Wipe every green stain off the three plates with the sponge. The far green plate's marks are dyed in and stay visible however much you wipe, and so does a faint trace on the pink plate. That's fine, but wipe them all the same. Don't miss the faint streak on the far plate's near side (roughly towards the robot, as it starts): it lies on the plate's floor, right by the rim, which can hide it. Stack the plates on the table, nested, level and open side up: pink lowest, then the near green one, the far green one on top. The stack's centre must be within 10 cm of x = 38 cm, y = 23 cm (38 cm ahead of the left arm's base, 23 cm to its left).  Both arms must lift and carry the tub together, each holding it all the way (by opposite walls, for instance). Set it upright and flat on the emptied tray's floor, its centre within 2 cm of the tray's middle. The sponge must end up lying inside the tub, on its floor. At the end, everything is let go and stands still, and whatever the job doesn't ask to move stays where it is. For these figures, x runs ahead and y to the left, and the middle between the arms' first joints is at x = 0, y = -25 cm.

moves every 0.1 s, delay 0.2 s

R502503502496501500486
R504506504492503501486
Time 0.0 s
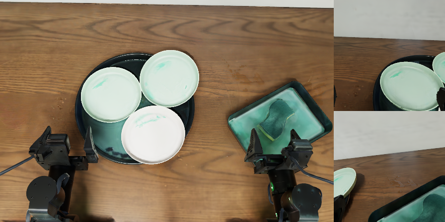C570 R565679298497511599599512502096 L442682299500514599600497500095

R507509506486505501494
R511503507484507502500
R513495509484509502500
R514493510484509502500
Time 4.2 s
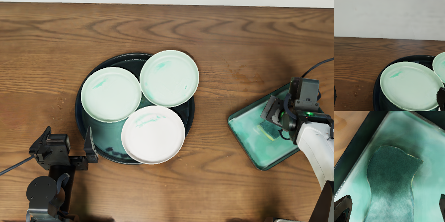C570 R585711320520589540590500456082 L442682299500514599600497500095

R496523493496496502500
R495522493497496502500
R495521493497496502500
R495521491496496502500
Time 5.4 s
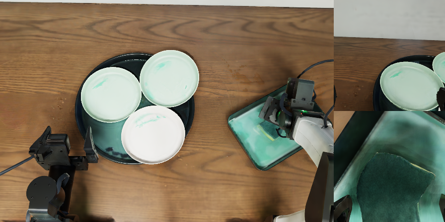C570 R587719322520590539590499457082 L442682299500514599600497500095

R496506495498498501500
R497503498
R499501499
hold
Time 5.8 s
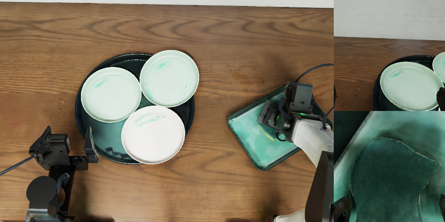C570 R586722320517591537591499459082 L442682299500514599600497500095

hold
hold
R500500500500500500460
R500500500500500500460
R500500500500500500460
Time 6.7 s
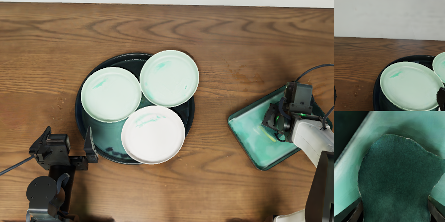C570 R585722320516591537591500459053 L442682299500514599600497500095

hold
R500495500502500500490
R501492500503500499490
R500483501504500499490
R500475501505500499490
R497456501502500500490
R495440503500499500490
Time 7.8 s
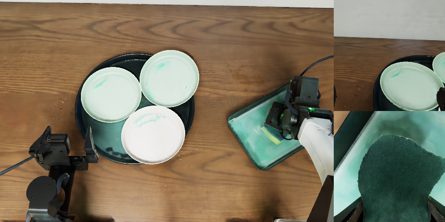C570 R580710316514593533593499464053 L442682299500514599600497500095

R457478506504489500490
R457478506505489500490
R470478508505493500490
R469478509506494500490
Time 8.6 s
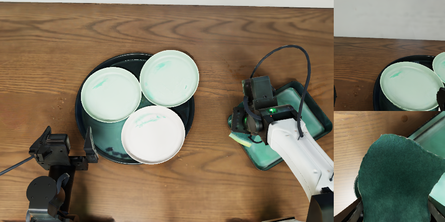C570 R555709313505595531600498491053 L442682299500514599600497500095

R464484507504493500490
R456487505502490500490
R467488506502493500490
R467488505502494500490
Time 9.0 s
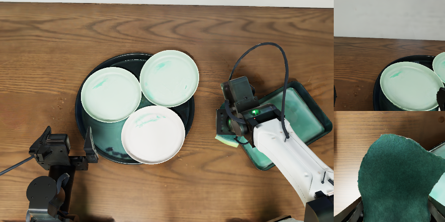C570 R544707312501595531600498503053 L442682299500514599600497500095

R462488504502492501490
R454489504502490501490
R466489505502493501490
R465490504502493501490
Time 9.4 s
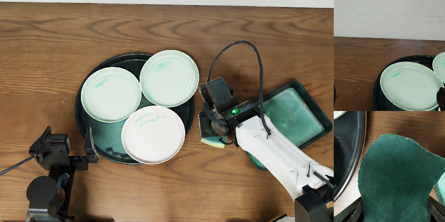C570 R531708311497596529599498517053 L442682299500514599600497500095

R460490503502492502490
R451491501501489502490
R462490502501493502490
R462491502501492502490
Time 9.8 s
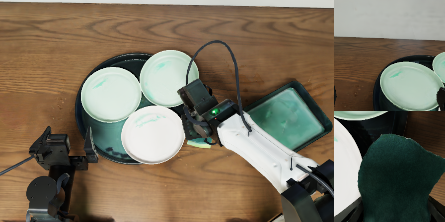C570 R521708310495596527596497526053 L442682299500514599600497500095

R458491501501491502490
R452492500500489503490
R460492499500491503490
R465491500500492503490
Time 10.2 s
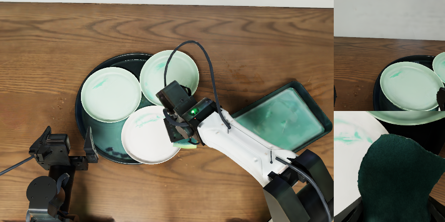C570 R508709309492597525593498538053 L442682299500514599600497500095

R468491500501493502490
R468491501501492502490
R472491500501493502490
R476490501501494502490
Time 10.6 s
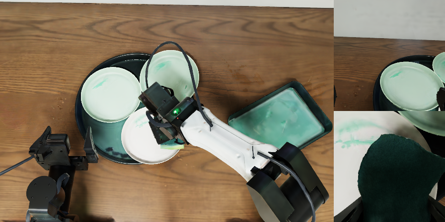C570 R501710308491597523590498543053 L442682299500514599600497500095

R478490501501495503490
R479490502501495503490
R480490501501496502490
R480490501501496502490
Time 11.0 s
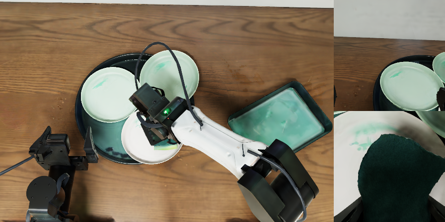C570 R496711308490597522588499548053 L442682299500514599600497500095

R480490501501496502490
R483490501501496503490
R486490502502497503490
R488490502502498503490
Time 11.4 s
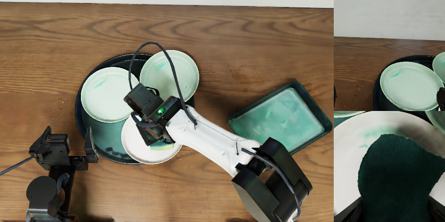C570 R493711307489597520586499550053 L442682299500514599600497500095

R488490502502498502490
R488490502502498502490
R488490502502498503490
R491491502
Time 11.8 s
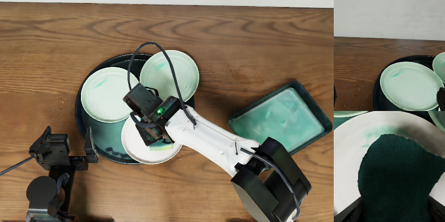C570 R493711307489597520586499551053 L442682299500514599600497500095

R495495501
R497496501
R499498500
hold
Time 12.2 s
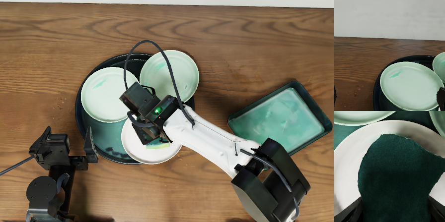C570 R490709308487597522585500552053 L442682299500514599600497500095

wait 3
R498511504499500499490
R495523508497500498490
R496533508497500498490
R500536506
R504527503
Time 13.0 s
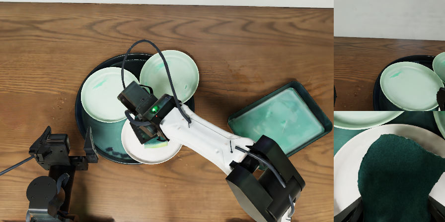C570 R489712309487597521585500553053 L442682299500514599600497500095

R508522499
R505519493498501495490
R499518489499501491490
R502516489499501493490
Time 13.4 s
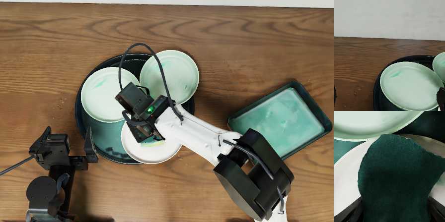C570 R486716311485596522584501554053 L442682299500514599600497500095

R505511493499502497490
R518508499497503502490
R527509503496504505490
R528508503495503505490
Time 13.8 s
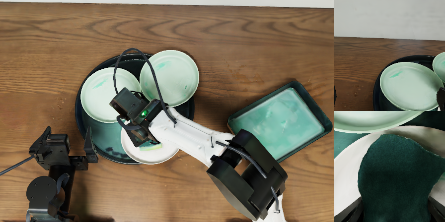C570 R485718309489597521584498555053 L442682299500514599600497500095

R528507504496503503490
R513508498498501498490
R501509494499500494490
R494508491501501491490
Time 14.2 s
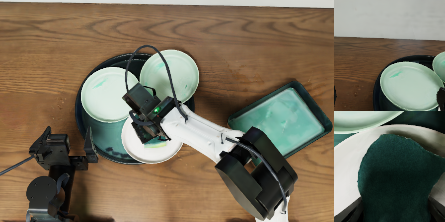C570 R488719311482597519585505553053 L442682299500514599600497500095

R487508491502501490490
R494508492502501494490
R504507497501503498490
R518507503498504502490
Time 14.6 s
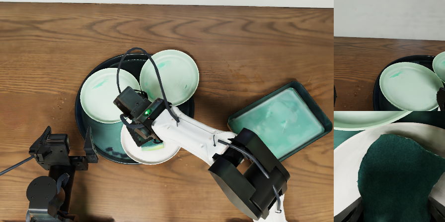C570 R486719309488597520584499555053 L442682299500514599600497500095

R527508506497504505490
R528507506496504505490
R528507506496503503490
R514509499498501498490
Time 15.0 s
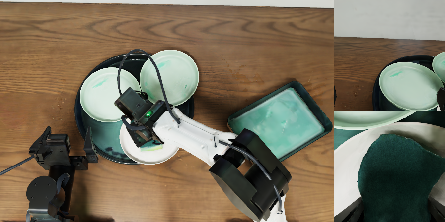C570 R486719309484597520584503554053 L442682299500514599600497500095

R502511493499500494490
R502505492503501495490
R504499492506502498490
R506493493505503499490
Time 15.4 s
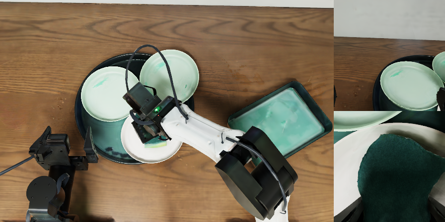C570 R488719311483597519584504554053 L442682299500514599600497500095

R510486492503503500490
R509478494501503499490
R510472495500503498490
R495475509502500500490
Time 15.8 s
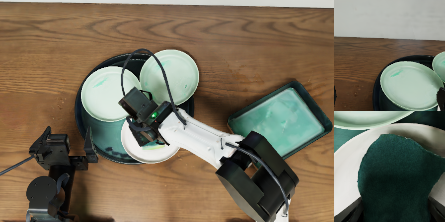C570 R487717309483596522584502555053 L442682299500514599600497500095

R478474525506497504490
R471478533507495504490
R485496521503496500490
R488507519501495498490
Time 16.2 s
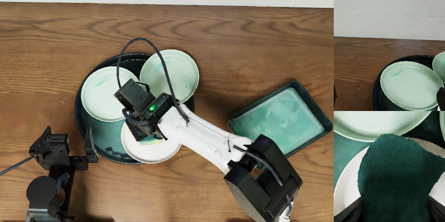C570 R483707312481595524583502556053 L442682299500514599600497500095

R484506524501494499490
R476502531502492501490
R475504532502491501490
R476509532502491501490
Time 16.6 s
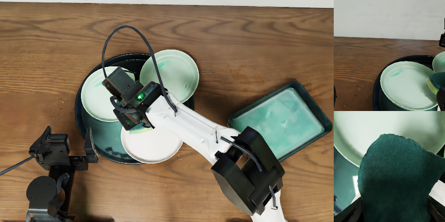C570 R475706319478594526579501562053 L442682299500514599600497500095

R480512532502492501490
R489512523501495500490
R492512519500496500490
R493511518500496500490
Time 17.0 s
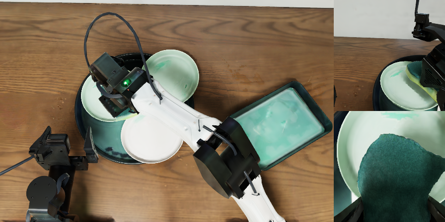C570 R465707329473592527572500569053 L442682299500514599600497500095

R493511519500497500490
R496512517500498499490
R498512515500498499490
R500511513
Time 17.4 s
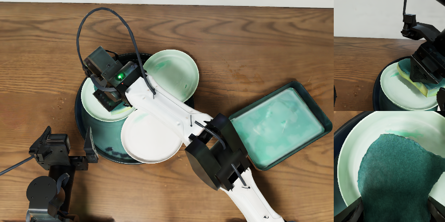C570 R460708333471592528568500573053 L442682299500514599600497500095

R501510512499499500490
R501511512
R501511512499500500490
R502512511
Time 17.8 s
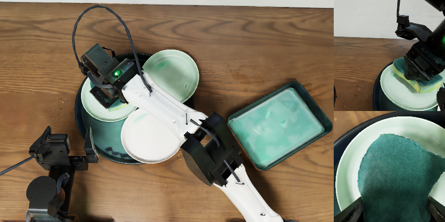C570 R457709336469591528566499575053 L442682299500514599600497500095

R504511509
R506510507
R507509507
R507508506
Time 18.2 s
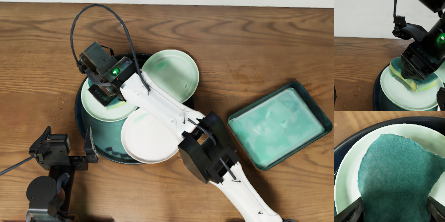C570 R456710337468591528565500576053 L442682299500514599600497500095

R508509506
R508509506
R507508505
R504507503
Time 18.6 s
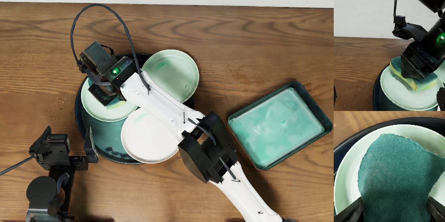C570 R456710338469591528566500575053 L442682299500514599600497500095

R501503500
hold
R499498499
R499498499
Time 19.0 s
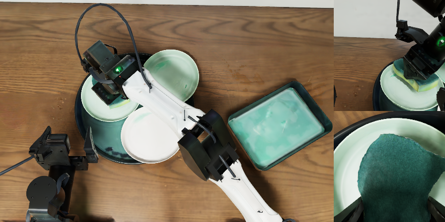C570 R458712339470591527566500575053 L442682299500514599600497500095

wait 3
R496508505499499499490
R492517509498499498490
R491527510
R494535508
R498528504
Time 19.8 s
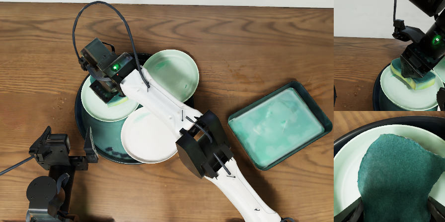C570 R456714341470592526566500575053 L442682299500514599600497500095

R498516504
R494508498503500498490
R491508490503500495490
R497509493502501495490
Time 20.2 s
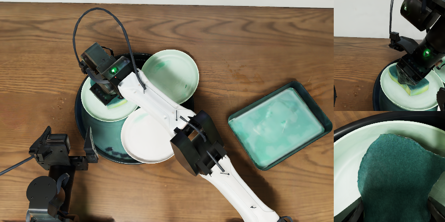C570 R454720342470592525566500575053 L442682299500514599600497500095

R501509494501501497490
R510509501498501501490
R519508507495501504490
R519507507494501503490
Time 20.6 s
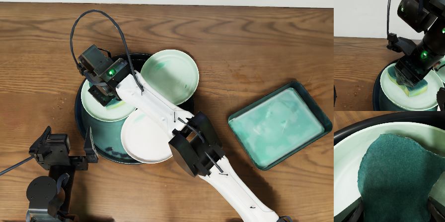C570 R453721341471592527565498576053 L442682299500514599600497500095

R519506509495501502490
R508507502498501498490
R499508495501501494490
R492507489503501492490
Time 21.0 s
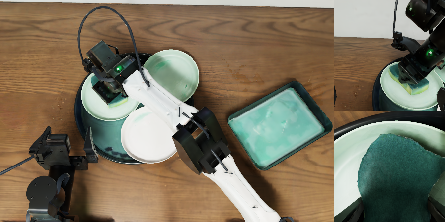C570 R455721343466591523565505576053 L442682299500514599600497500095

R487508488506501491490
R491509488504501494490
R498509491502501497490
R511510501497501501490
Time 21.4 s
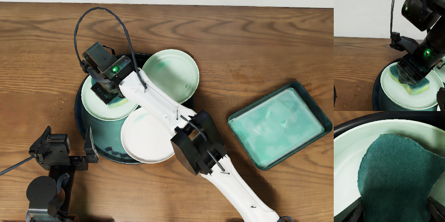C570 R454721342471592526565499576053 L442682299500514599600497500095

R521509505494501503490
R519508506493501503490
R519508508494501502490
R509509501498501497490
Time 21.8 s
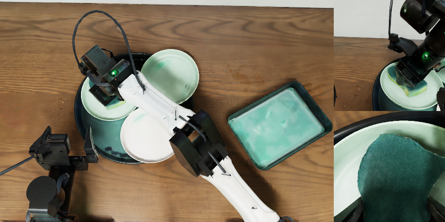C570 R454721342467591525565503576053 L442682299500514599600497500095

R499510495501501494490
R500504493504501496490
R502500494507502499490
R505494490505502500490
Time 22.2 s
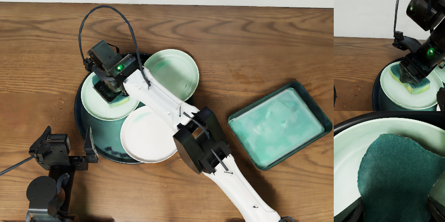C570 R455721344466591525565503576053 L442682299500514599600497500095

R507488487503501498490
R506479488500501497490
R504471490
R515466497502494497490
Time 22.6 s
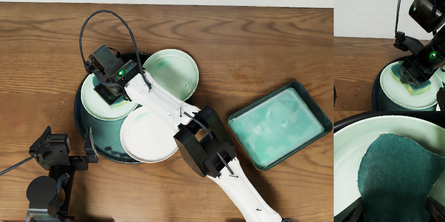C570 R457720342466590528565501576053 L442682299500514599600497500095

R524462505505487497490
R519463507506488499490
R528466509505485498490
R536473507503482496490
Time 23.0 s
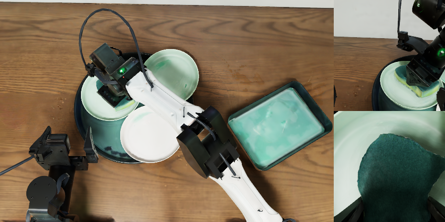C570 R462715341470592525559498581053 L442682299500514599600497500095

R542478505503478495490
R543478506503476495490
R543479505504475495490
R541481505504473496490
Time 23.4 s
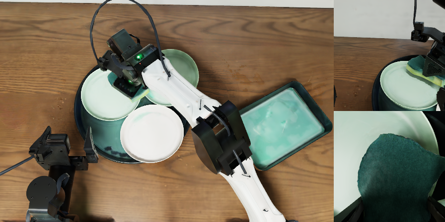C570 R472712344471594521547495588053 L442682299500514599600497500095

R539485503504474496490
R534488502503477497490
R528489500503480497490
R517488497503485499490
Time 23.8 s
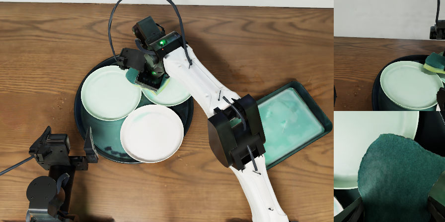C570 R486711347473595515526492596053 L442682299500514599600497500095

R514488496502487499490
R513488496502489499490
R514488498502491500490
R514487499502492500490
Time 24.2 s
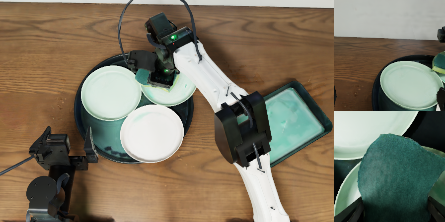C570 R492711348474596512511490599053 L442682299500514599600497500095

R513488498501493500490
R511487497501494500490
R510487498502494501490
R510487499502494501490
